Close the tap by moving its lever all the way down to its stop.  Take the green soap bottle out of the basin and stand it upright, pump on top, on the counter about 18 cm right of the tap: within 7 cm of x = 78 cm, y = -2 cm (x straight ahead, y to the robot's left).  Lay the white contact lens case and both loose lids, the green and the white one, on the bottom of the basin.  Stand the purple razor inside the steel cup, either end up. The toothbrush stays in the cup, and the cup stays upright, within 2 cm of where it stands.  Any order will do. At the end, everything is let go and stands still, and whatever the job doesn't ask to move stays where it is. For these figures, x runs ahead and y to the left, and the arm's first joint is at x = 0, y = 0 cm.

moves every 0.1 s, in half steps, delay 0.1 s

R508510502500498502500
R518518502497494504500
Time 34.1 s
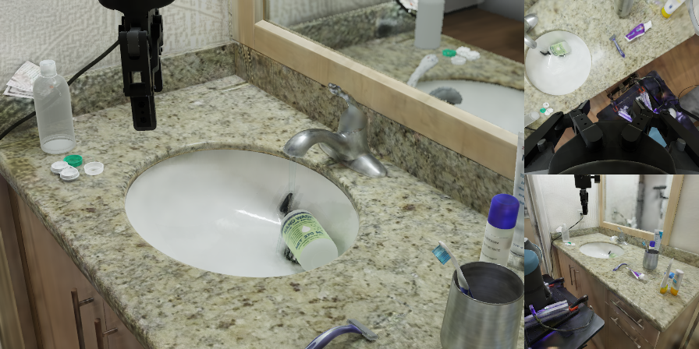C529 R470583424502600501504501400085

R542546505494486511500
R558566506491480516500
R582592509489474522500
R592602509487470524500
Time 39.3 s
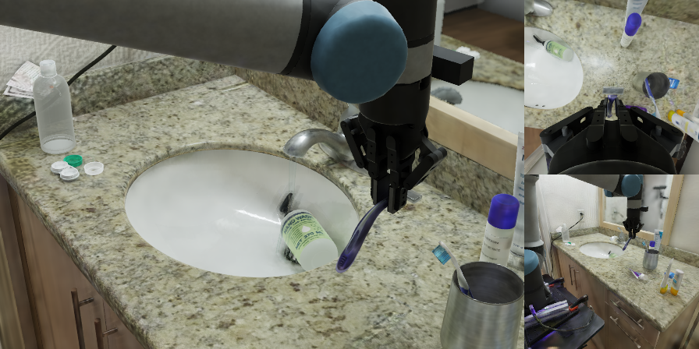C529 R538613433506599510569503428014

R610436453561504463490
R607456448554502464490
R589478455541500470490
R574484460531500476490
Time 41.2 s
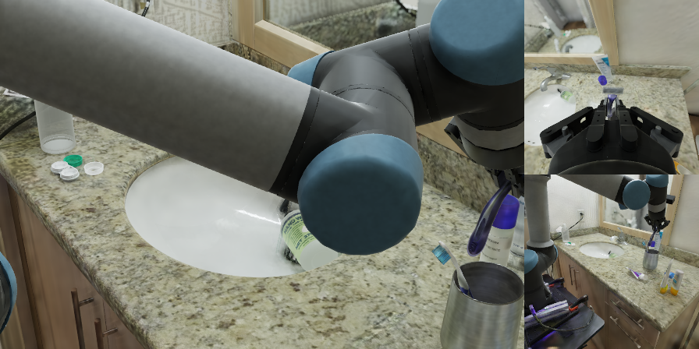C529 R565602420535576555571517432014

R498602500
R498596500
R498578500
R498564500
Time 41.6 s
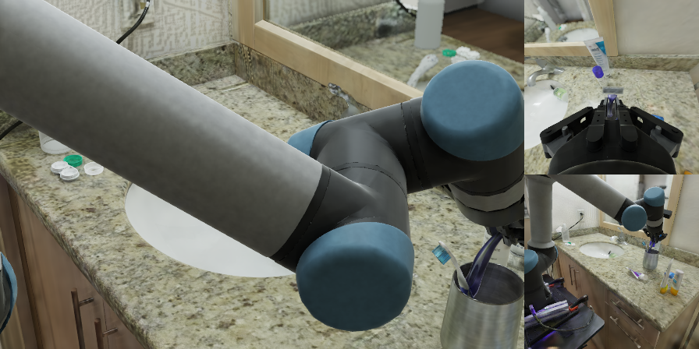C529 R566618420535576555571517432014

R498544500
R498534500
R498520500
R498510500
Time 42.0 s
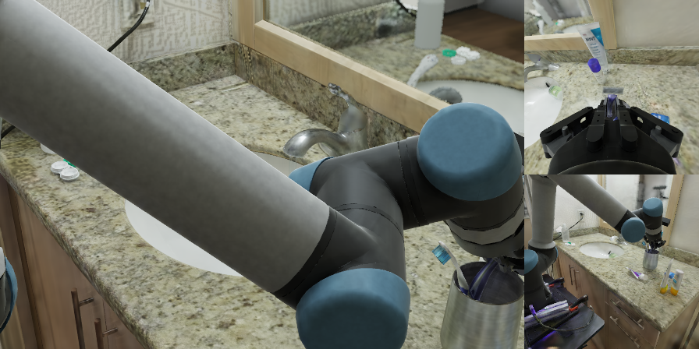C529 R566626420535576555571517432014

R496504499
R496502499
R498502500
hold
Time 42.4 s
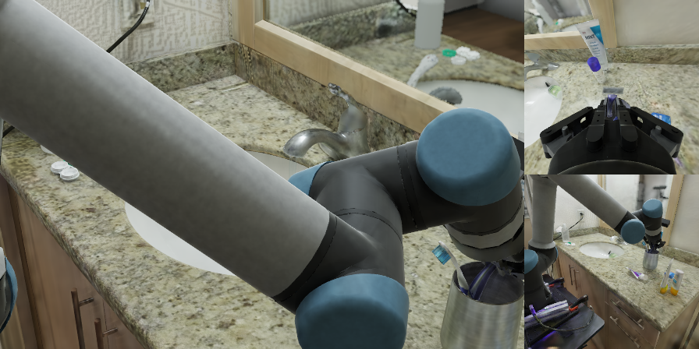C529 R565627420535576555571517432014

hold
R498500500500500500526
R498498500500500500526
R500498500500500500526
R500498500500500498515
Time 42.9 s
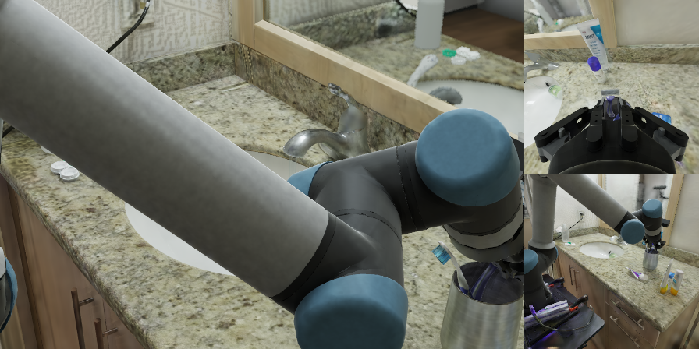C529 R565627420535576555571517432031

hold
hold
hold
hold
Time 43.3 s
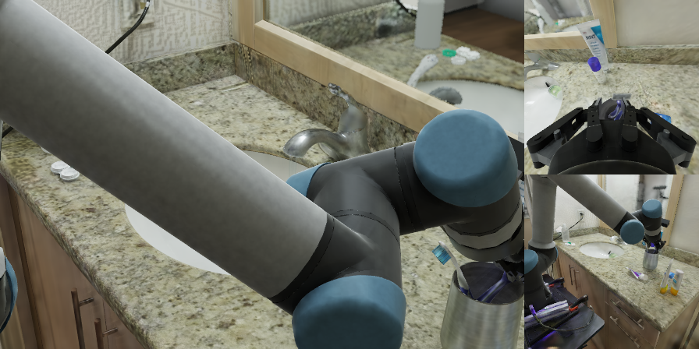C529 R565627420535575555571517432039

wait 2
R497488493
R493478486
R482454476500502502500
R475438470
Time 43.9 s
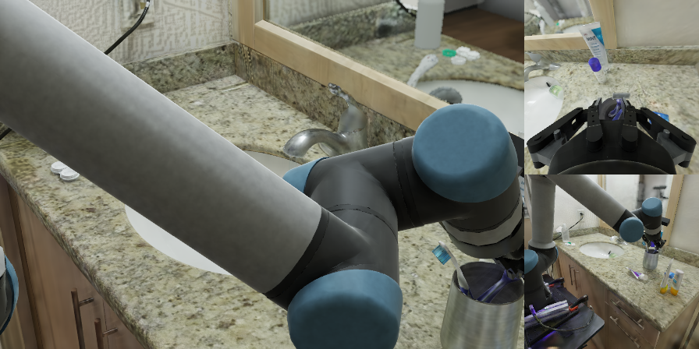C529 R564624418535575555571517432039

R471438500501512506500
R475452532502520509500
R474474587505534517500
R472484615508540522500
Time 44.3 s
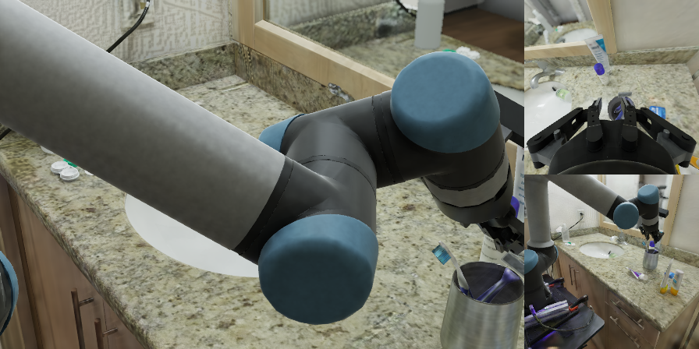C529 R560615420537577553564520426039

R469492643509548526500
R470492647509550526500
R469494653507550526500
R469494653507550526500
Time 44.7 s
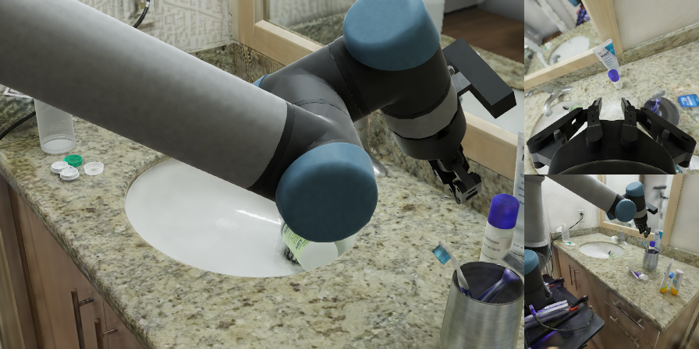C529 R555612443539580545536532412039

R467496652507548526500
R467496652507548524500
R467498652507546524500
R467500652507548524500
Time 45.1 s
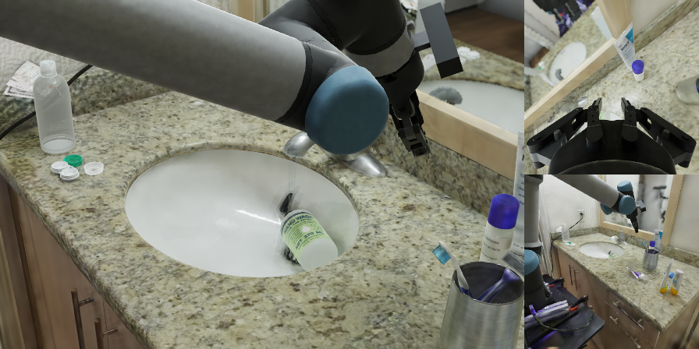C529 R549611470539584537503539408039

R467500650507548526493
R465502652507548526493
R465502652507548526484
R465504652507550526490
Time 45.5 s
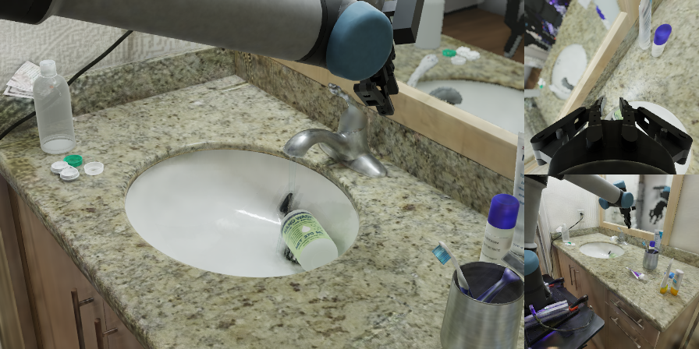C529 R543610497536589530470541414032

R465504650507550526479
R466504648507550526487
R471512631508542522481
R475522613507536518492
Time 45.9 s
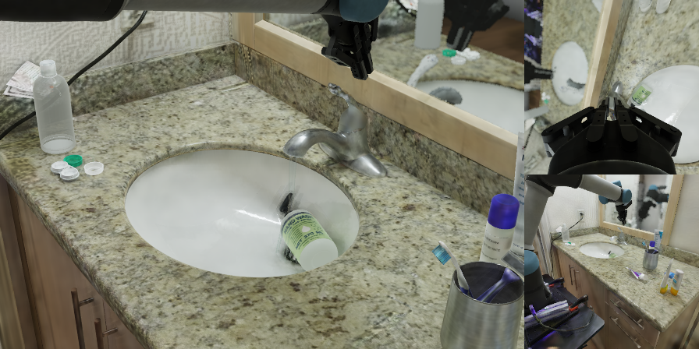C529 R538609523530592524439538430009

R487546575504522511491
R494562550500514508500
R502560521
R502544513
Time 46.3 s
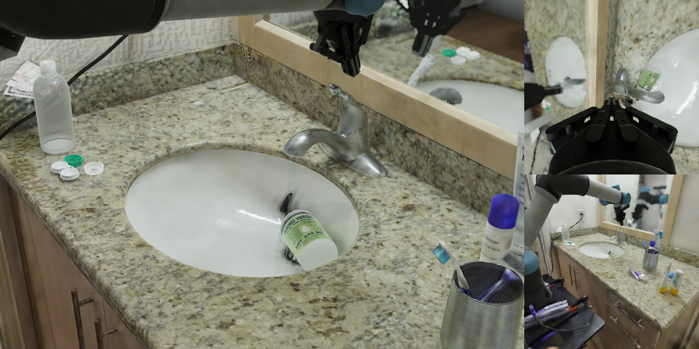C529 R536616535527594522428534440001

R499522506
R497514504
R495510503
R497510504
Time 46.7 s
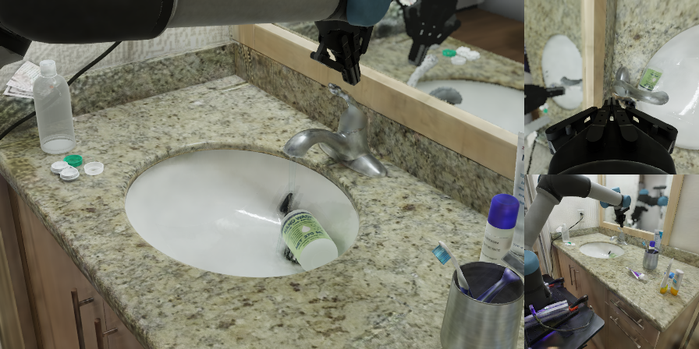C529 R537619536527594522427534441001

R497508504
R498508502
R498506502
R498504502
hold
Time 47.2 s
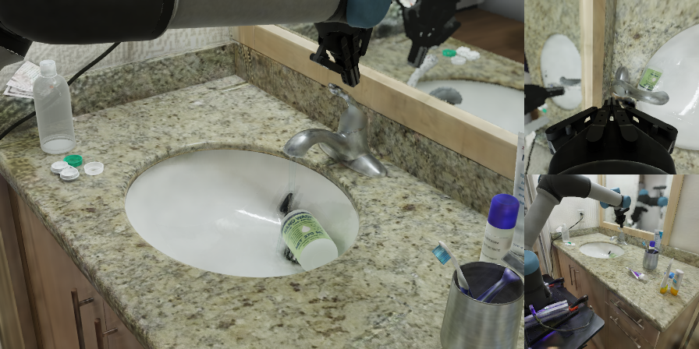C529 R536620536526594522427534441001

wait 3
R495500495
R488500489
R484498487
R482496486
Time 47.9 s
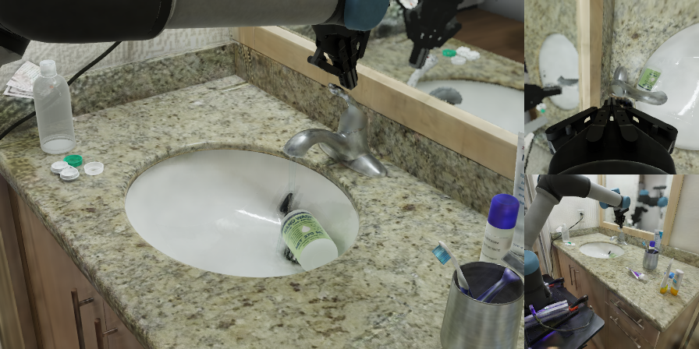C529 R535621535526594521427533440001

R482494486
R479494483
R475496481
R470496476
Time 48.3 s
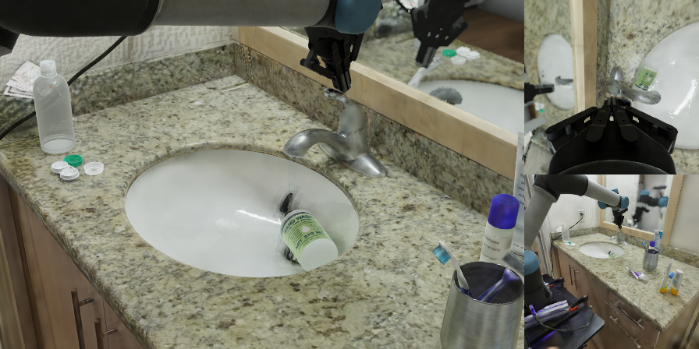C529 R532621533526594521427534440001

R468500475
R466500475
R472504478
R473504480
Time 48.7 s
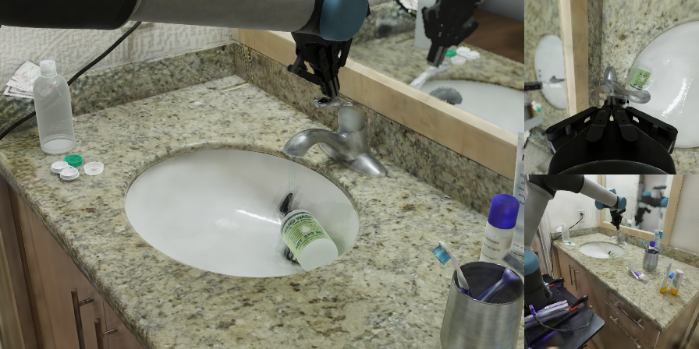C529 R527622529526594521427534440001

R482506486
R486504489
R491504492
R491502492
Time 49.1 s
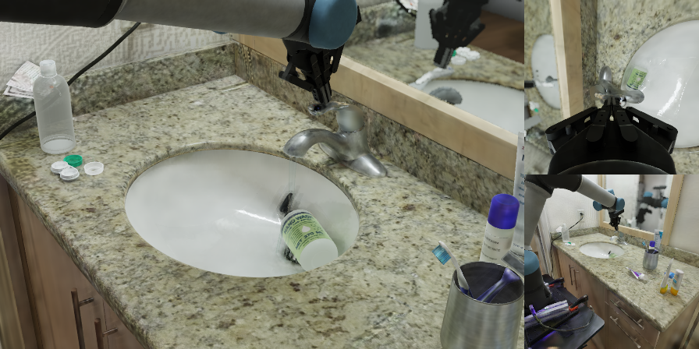C529 R524624526526594521427534440001

R495502495
R495504495
R495506497
R495508497
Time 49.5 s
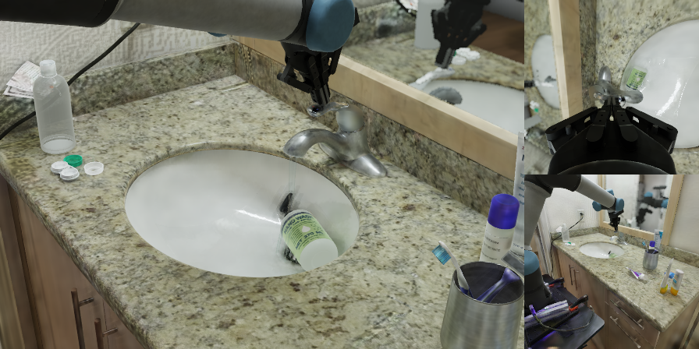C529 R523624526527594522427534441001

R495508497
R495508497
R495508497
R495508497
R495508497
R495508497
R495508497
R495508497
R495508497
R495508497
R495508497
R495508497
R495508497
R493496494498500502514
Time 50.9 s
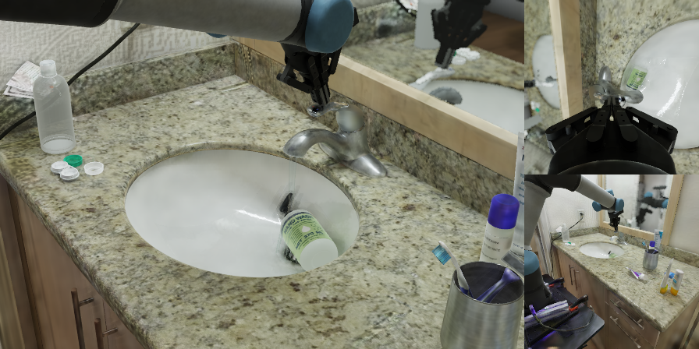C529 R523624526527594522427535441001

R493484494498500502507
R489472496498500500523
R486466499499502496511
R476492507494506489534
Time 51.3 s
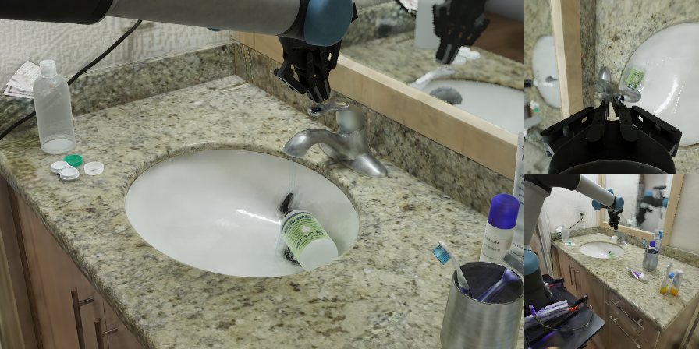C529 R522622525527594521427534440016

R468522516490510482522
R456566528483516472540
R446590534481520465534
R445616531477526461540
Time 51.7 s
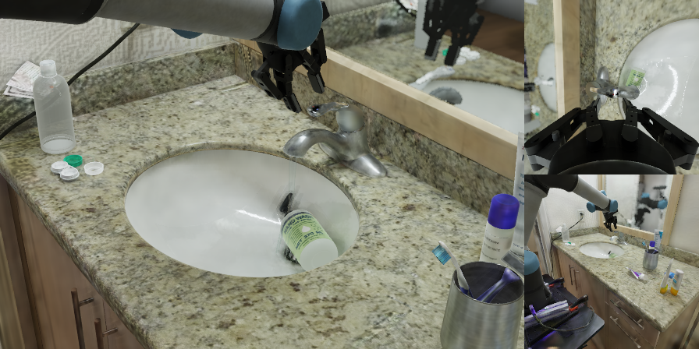C529 R516627529540591512428539443050

R448626526475528460529
R460636508479532463516
R469640494483534464500
R486628469493538472500
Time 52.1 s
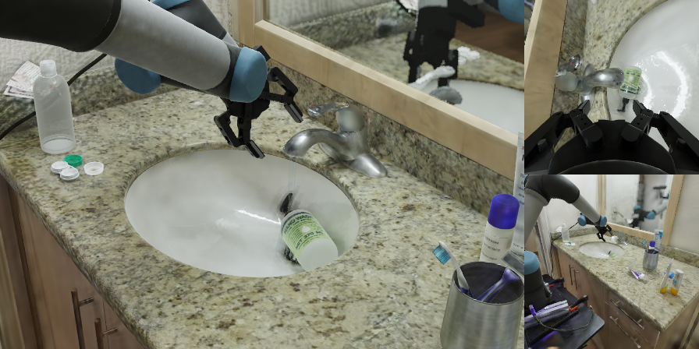C529 R508650532561579491429549450084

R495616454501538478500
R504588450507532485500
R505574454508526489500
R506546469506518493500
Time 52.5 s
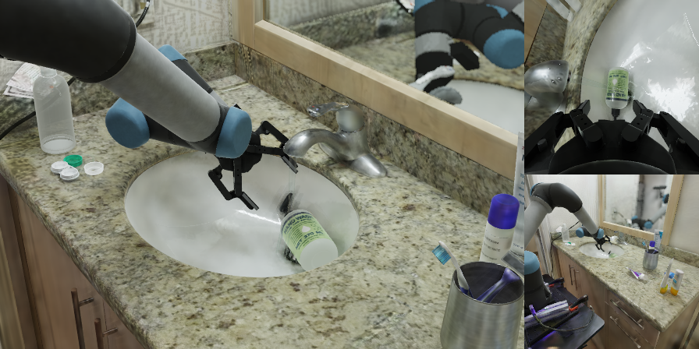C529 R507669525567570477427559466084

R505532476505512497500
R504514491
R503506495
R504502499
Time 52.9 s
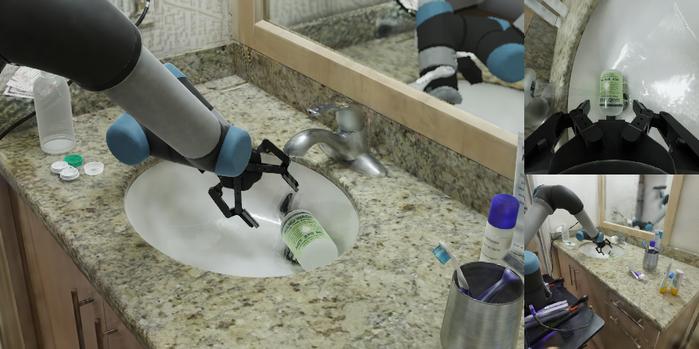C529 R507674522567569474426561472084

R503500496
R503500496
hold
hold
hold
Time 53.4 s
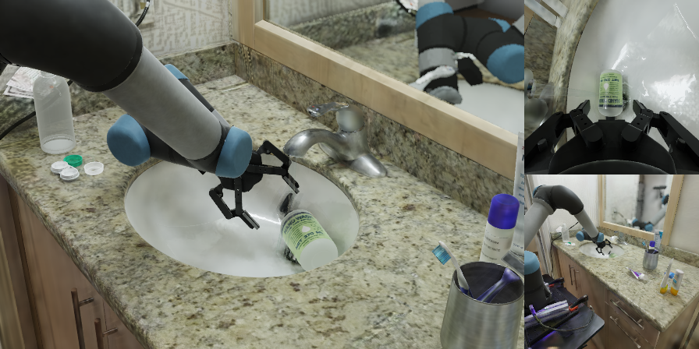C529 R507675521567569474426561472084

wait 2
R509506498
R517514495
R535536489
R546554483502500500500
R551560482
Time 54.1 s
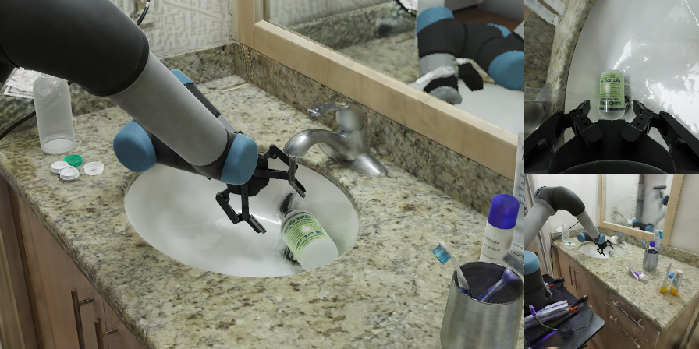C529 R511678520567569474426562473084

R544552483504500501500
R531540488
R525532489
R516526491
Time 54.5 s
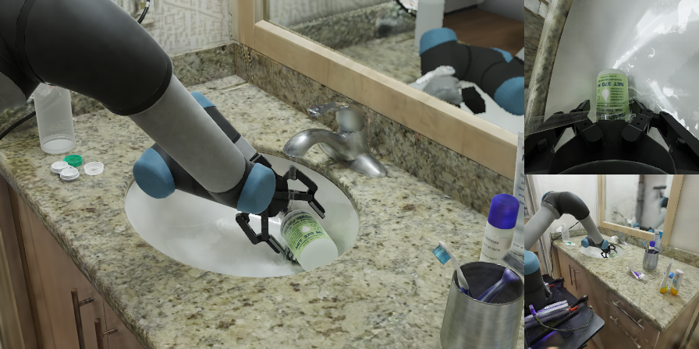C529 R519686518567570476426562474084

R516524493
R509516498
R504510499
R498504500500498502491
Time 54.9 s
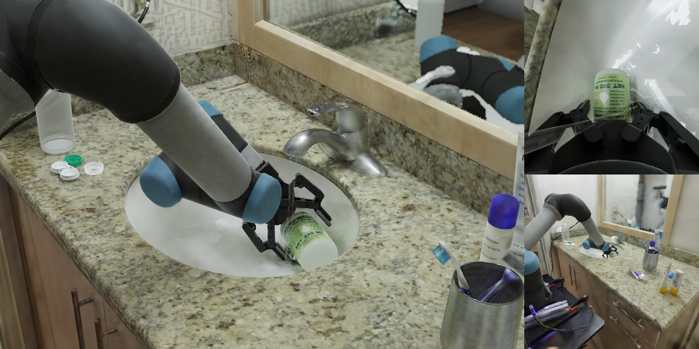C529 R521689517567570476426562474084

R500504500500498502491
R500502500500500502460
R500500498498500500460
R498500498500500500460
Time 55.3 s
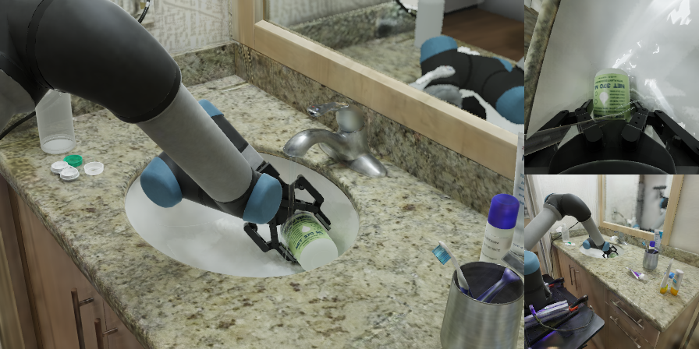C529 R521689517567570476426561474069

R500500500500500500460
R498500502500500500460
R498500502500500500460
hold
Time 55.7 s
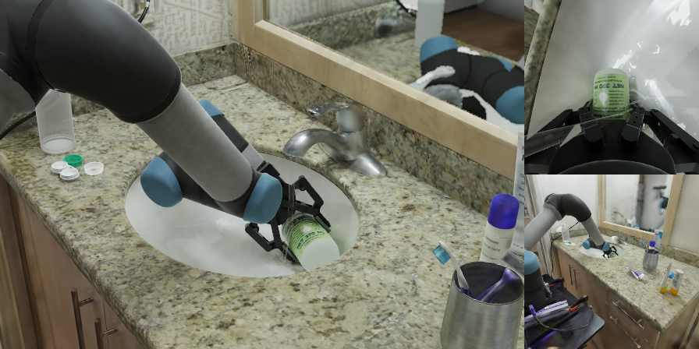C529 R521689516567570476426562474064

hold
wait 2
R491490504
R482480507
R456460505499502496490
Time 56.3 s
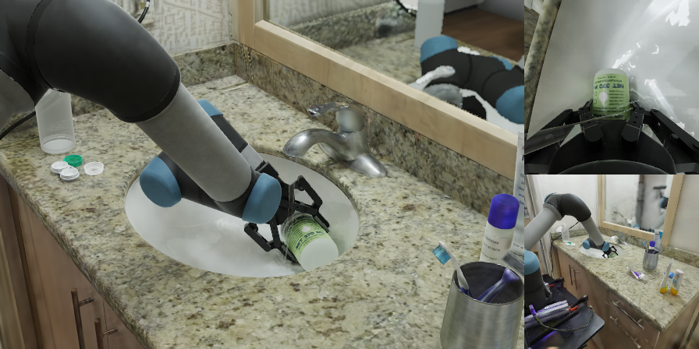C529 R520688517567570476426562474064

R436444503500506490490
R404436482503514474490
R385436464504522462490
R393428445513526458490
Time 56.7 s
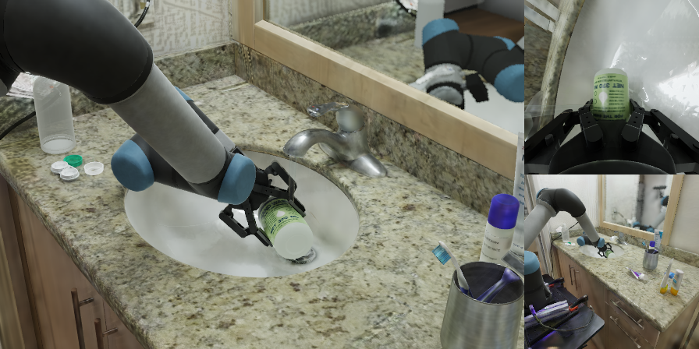C529 R508680515571564472430568478064

R414418443523526460490
R467398442545524468490
R503384444561522474490
R548372447575516481490
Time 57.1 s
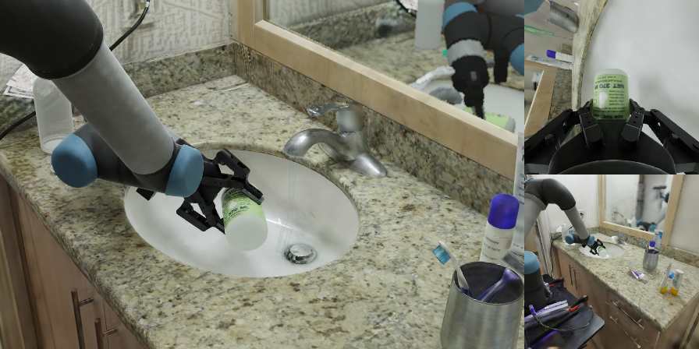C529 R495665505580552470446584502064

R562372445579514484490
R583382454582516486490
R596392459584518487490
R618420473584522489490
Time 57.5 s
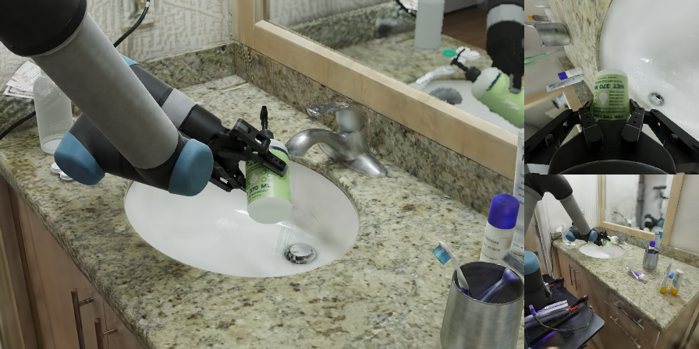C529 R506644496583555488456577547064

R633438480584522489490
R646470495579526494490
R651488502577526493490
R647504510568526496490
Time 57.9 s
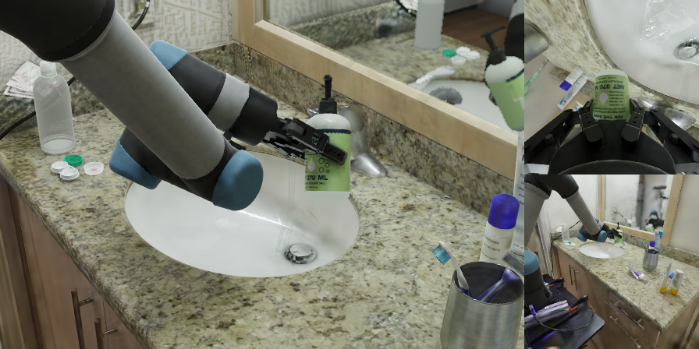C529 R529635494586552504469544584064

R639508510564524497490
R614508509551518498490
R594506507541516498490
R560504504527510497490
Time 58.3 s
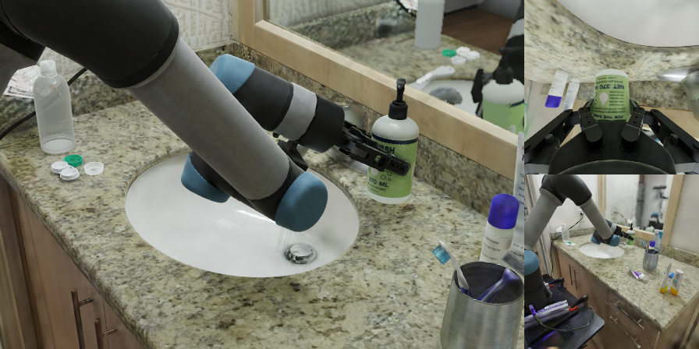C529 R552636496587548511482510598064

R544502503519508498490
R520502500509502498490
R513500498
R505498497
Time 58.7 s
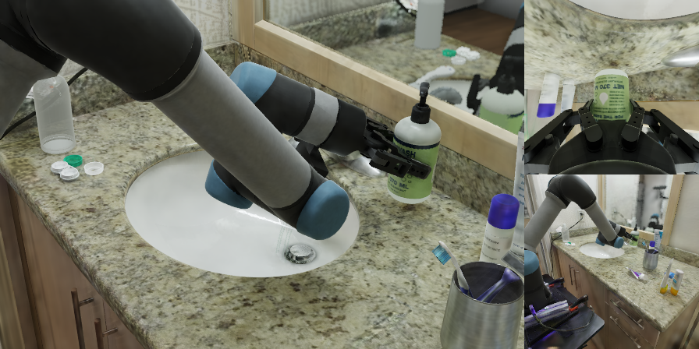C529 R559636497588546512486500599064

R505500497
R503500496
hold
hold
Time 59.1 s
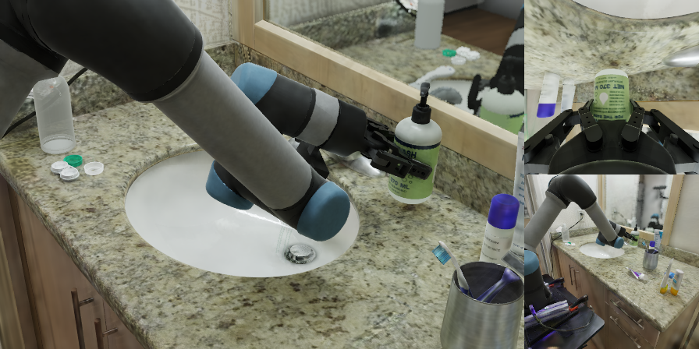C529 R559637497588545512486500599064

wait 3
R500506500
R500512500
R500522500
R500526502
R500526502
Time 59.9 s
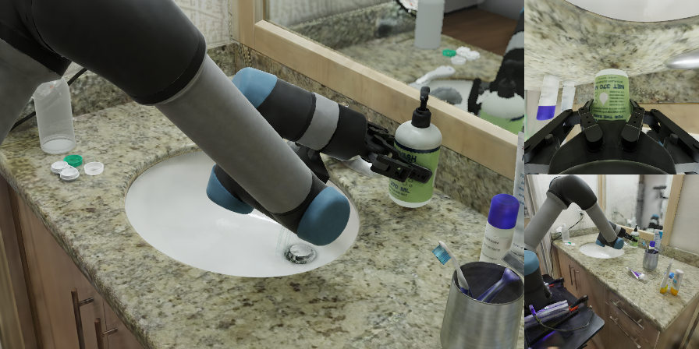C529 R559639496588545512486500599064

R500522502
R498512502
R498506502
hold
